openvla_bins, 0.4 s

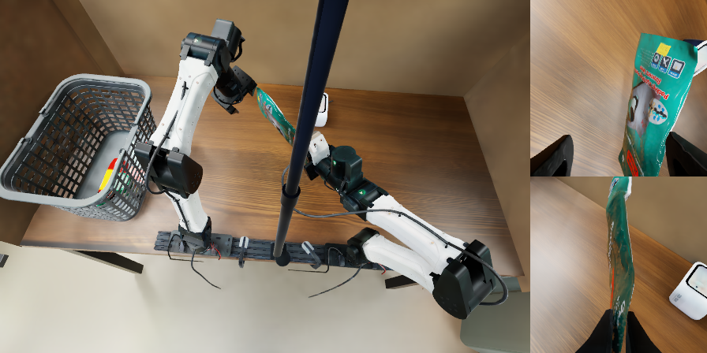R 121 -86 795, -46 -58 67, 81 -59 4, 10. L -64 -216 755, 25 14 96, 68 -73 -8, 60. Camera 881, 2 -47 -88

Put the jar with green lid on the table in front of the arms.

152 125 132 123 125 153 0 91 125 123 135 116 114 228
